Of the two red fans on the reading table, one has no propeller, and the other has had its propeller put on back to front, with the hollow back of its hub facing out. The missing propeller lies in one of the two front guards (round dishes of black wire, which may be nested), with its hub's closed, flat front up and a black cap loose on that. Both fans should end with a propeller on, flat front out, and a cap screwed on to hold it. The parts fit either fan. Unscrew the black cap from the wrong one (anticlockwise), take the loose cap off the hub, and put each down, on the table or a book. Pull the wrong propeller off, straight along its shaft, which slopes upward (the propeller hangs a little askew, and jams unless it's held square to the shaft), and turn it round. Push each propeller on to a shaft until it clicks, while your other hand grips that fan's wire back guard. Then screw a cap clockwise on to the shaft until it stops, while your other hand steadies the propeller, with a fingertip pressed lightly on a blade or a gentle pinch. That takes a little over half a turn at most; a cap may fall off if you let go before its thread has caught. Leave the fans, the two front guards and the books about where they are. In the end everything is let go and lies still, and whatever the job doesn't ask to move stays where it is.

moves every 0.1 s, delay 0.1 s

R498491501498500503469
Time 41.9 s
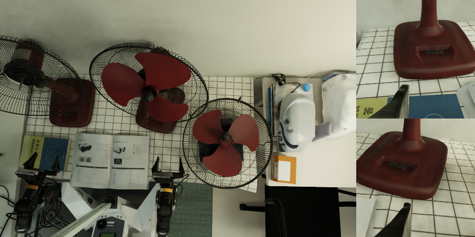C581 R492766244508534594599488496101 L347766249513532594599505485100

R497481503496500507469
R493459511495501514484
R490442518495502521500
R488431527495504523500
R486428533494505525500
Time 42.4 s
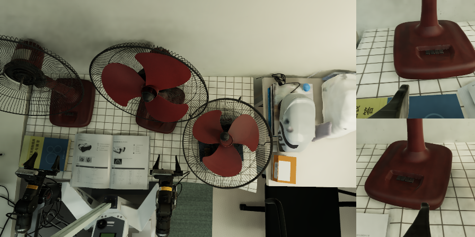C581 R490749249503540591600506494071 L347766249513532594599505485100

R487438533494506523500
R489454527496507517500
R491453529496511516500
R491444536498515517500
R490434542500518519500
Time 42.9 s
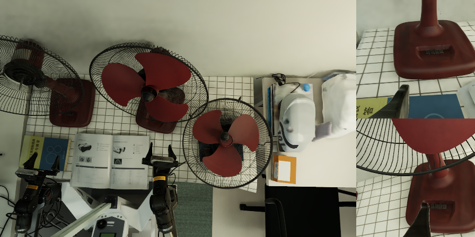C581 R483725262498546589593534484071 L347766249513532594599505485100

R488431544503520521500
R486433545505522521500
R486436544508523521500
R487439543510524520500
R491453534509521516500
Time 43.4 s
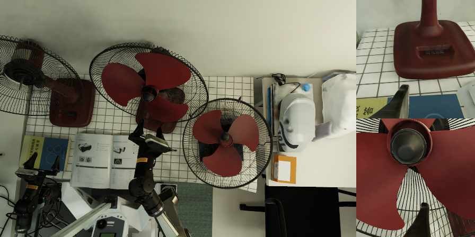C581 R477696281511540591570562465071 L347766249513532594599505485100

R494466525508517512500
R498483513505510506500
R501492506502505502500
R502497502
R501498502
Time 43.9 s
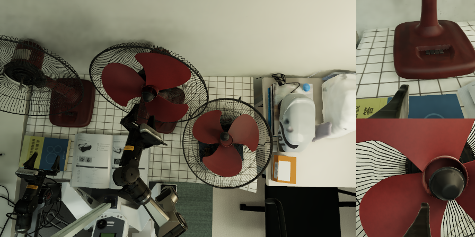C581 R475689287519536591558571460071 L347766249513532594599505485100

R501499502
R501500502
hold
hold
hold
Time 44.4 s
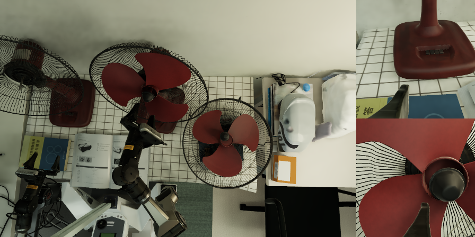C581 R475689287520536591558571459071 L347766249513532594599505485100

hold
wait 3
R500501506
R500503513
R500506524
R500508532
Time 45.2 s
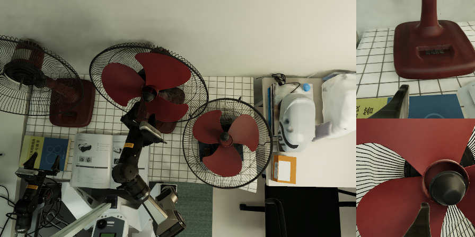C581 R476690291522536591558569458071 L347766249513532594599505485100

R500508532502499501500
R501507528
R501504520
R500502515502498502500
R499500508501498502500
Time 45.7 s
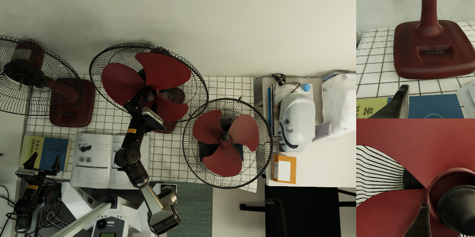C581 R477693301522536591559569458071 L347766249513532594599505485100

R498499504
R498498502
R499498502
R499498502
R499498501
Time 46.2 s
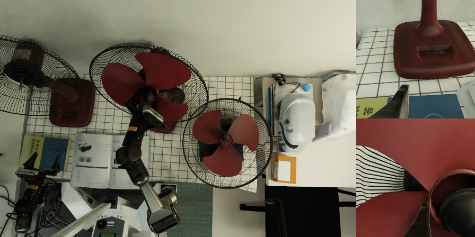C581 R477694302521536591559569458071 L347766249513532594599505485100

R498498501
hold
hold
hold
hold
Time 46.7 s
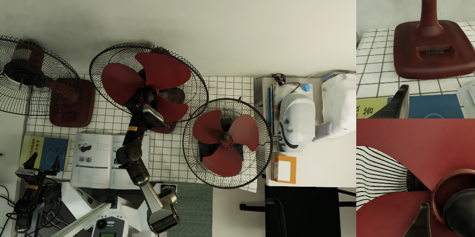C581 R476693302520536591558570460071 L347766249513532594599505485100

R500500500500500500460
R500500500500500500460
R500500500500500500460
R500500500500500500460
R500500500500500500460
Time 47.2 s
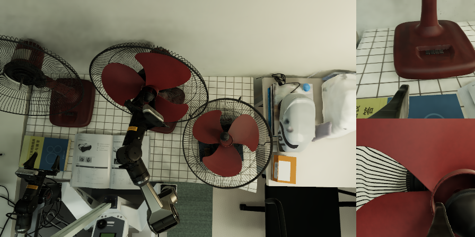C581 R476693302520536591558570459046 L347766249513532594599505485100

R500500500500500500460
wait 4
R500500500499498493490
R500500500497495486490
R500500500494489469490
R500500499491484455490
